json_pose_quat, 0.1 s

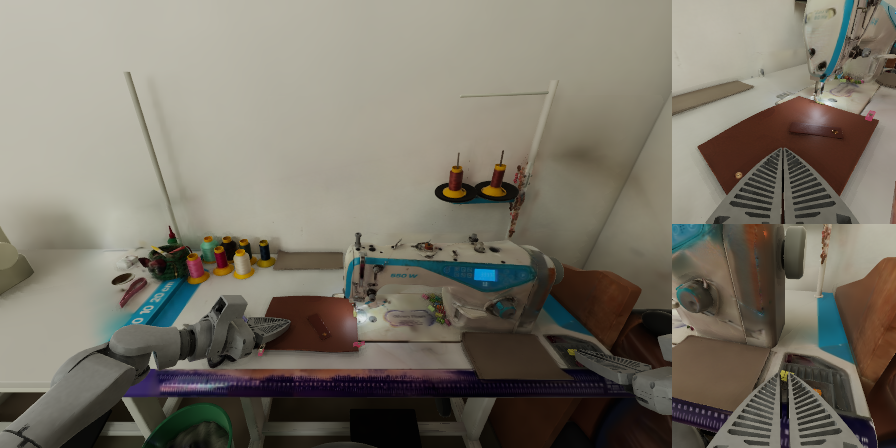R 287 -537 39, 83 17 -53, 20 -98 -1, 7. L 400 158 20, 60 -67 -44, -75 -66 -1, 0. Base. Camera -124 24 583, 89 0 -45, 0 -100 0
{"right": {"position": [0.287, -0.537, 0.039], "rotation": [0.052, -0.871, -0.087, -0.481], "gripper": 0.007}, "left": {"position": [0.400, 0.158, 0.020], "rotation": [0.212, 0.773, -0.351, 0.483], "gripper": 0.000}, "base": [0.000, 0.000, 0.000]}

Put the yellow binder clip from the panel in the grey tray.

{"right": {"position": [0.287, -0.539, 0.034], "gripper": 0.000}, "left": {"position": [0.399, 0.160, 0.015], "rotation": [0.211, 0.777, -0.350, 0.478]}}
